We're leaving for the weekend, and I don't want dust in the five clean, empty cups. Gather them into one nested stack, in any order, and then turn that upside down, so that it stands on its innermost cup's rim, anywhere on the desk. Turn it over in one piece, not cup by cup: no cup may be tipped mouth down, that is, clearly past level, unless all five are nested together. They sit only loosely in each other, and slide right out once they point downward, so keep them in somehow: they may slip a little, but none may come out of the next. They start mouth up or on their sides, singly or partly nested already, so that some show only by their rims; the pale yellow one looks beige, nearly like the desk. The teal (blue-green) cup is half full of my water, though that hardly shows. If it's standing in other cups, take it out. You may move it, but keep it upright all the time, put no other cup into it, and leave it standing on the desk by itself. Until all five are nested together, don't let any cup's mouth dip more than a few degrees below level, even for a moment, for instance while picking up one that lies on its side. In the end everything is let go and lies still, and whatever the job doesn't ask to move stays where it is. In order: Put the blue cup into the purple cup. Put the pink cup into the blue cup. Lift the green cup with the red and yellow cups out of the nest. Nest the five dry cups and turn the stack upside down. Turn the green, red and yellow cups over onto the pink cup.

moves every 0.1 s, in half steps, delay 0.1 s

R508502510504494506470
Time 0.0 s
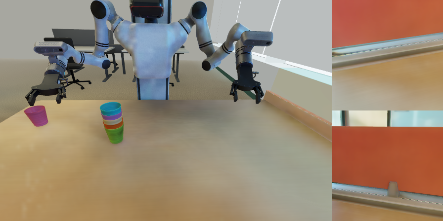C529 R409550351532528410406497466064e408541469 L569550361484557420402501520065e563539459

R513504521510488512470
R524508543519476525481e428472511
R534510559527466535500e404460504
R535512571530460545500
R541512574532456547500
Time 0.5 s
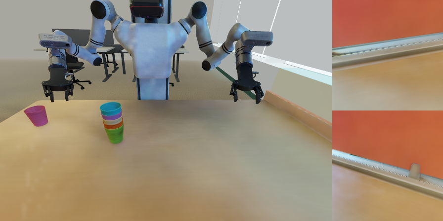C529 R416552361541549423416487447034e395536468 L569550361484557420402501520065e563539459

R543510576534454547500
R541508576532456549500
R539506572530456547500
R536504567528458543500
R528500553523464535500
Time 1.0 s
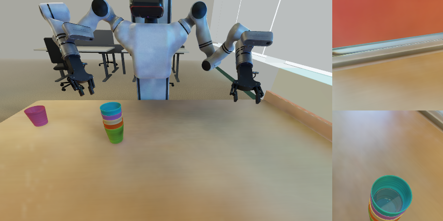C529 R428555381537584460450482415034e376520449 L569550361484557420402501520065e563539459

R525500541517470529500
R517500527513480521500
R511498518508486512500
R506500508504494506500
R502500504
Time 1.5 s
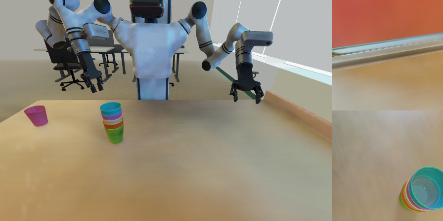C529 R433555390526594478471486405034e376509431 L569550361484557420402501520065e563539459

Re494492502
hold
hold
hold
hold
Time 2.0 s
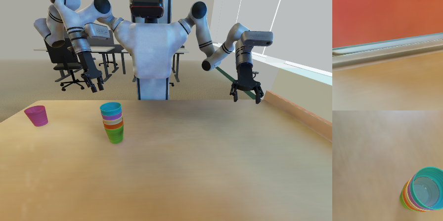C529 R433555390526594479472486405034e377508429 L569550361484557420402501520065e563539459

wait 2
R514504497
R528508491
R557512478
R577516471
R577522471
R565528474
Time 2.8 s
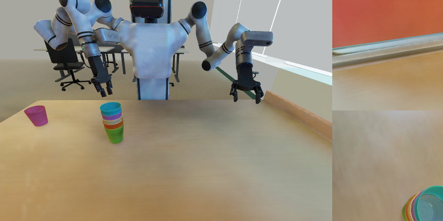C529 R444559386525595480471487405034e384510422 L569550361484557420402501520065e563539459

R541538481
R523542487
R508538492
R506528494
R504514496
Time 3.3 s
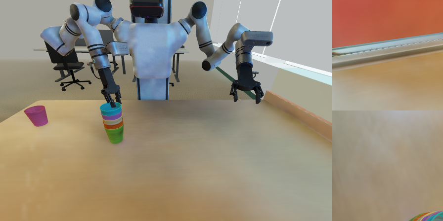C529 R452569383526594479472487405034e390515420 L569550361484557420402501520065e563539459

R502504498
hold
hold
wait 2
R500500500500500500466
R500500500500500500466
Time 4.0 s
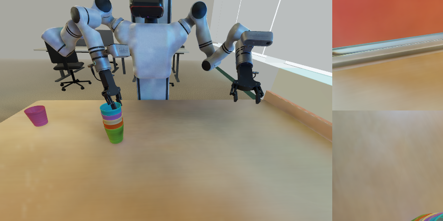C529 R452570382526594479472487405027e390516421 L569550361484557420402501520065e563539459

R500500500500500500480
hold
hold
hold
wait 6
R500480500
